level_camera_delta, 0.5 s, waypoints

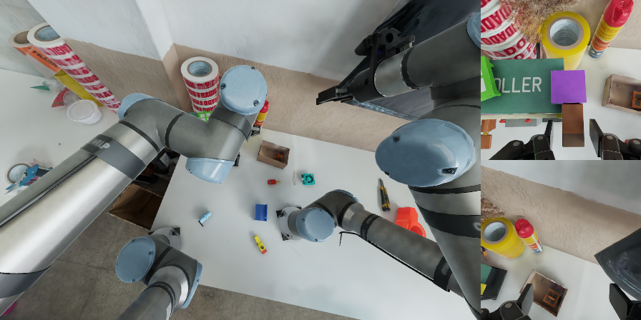R 318 337 359, -7 87 49, 99 -1 17, 87. L 24 455 294, 2 94 34, 100 1 -8, 46. Camera 762, 7 92 38, 100 -7 0

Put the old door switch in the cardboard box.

L500504501500500499460
